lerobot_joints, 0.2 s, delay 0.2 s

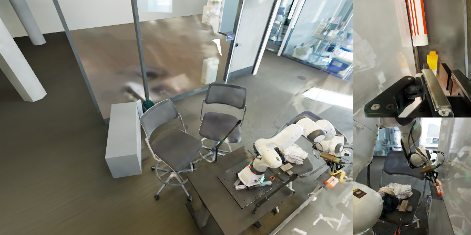R joints -14 29 -7 -108 -37 140 13, 588 -305 150, -3 -45 -89, 9 89 -45, 21. Camera -1005 -416 1484, 33 67 -66, 90 -44 0
{"j1.pos": -14.4, "j2.pos": 28.9, "j3.pos": -7.2, "j4.pos": -108.4, "j5.pos": -36.5, "j6.pos": 139.6, "j7.pos": 12.6, "grip.pos": 24}

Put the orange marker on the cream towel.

{"j1.pos": -15.4, "j2.pos": 29.6, "j3.pos": -6.8, "j4.pos": -107.7, "j5.pos": -35.9, "j6.pos": 141.0, "j7.pos": 11.0, "grip.pos": 24}
